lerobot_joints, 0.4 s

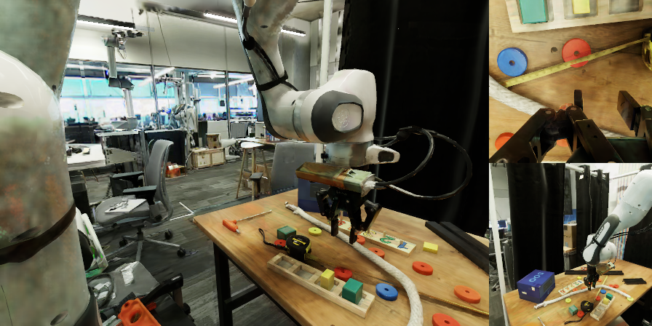R joints -1 16 -6 -134 6 152 -12, 524 -70 78, 3 2 -100, 3 100 2, 36. Camera 34 -300 355, 64 74 -21, 75 -66 -3
{"j1.pos": -1.1, "j2.pos": 16.1, "j3.pos": -6.5, "j4.pos": -133.6, "j5.pos": 6.0, "j6.pos": 152.0, "j7.pos": -11.6, "grip.pos": 44}

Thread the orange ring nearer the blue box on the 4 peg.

{"j1.pos": 1.5, "j2.pos": 24.9, "j3.pos": -7.3, "j4.pos": -119.1, "j5.pos": 5.0, "j6.pos": 145.1, "j7.pos": -2.8, "grip.pos": 50}
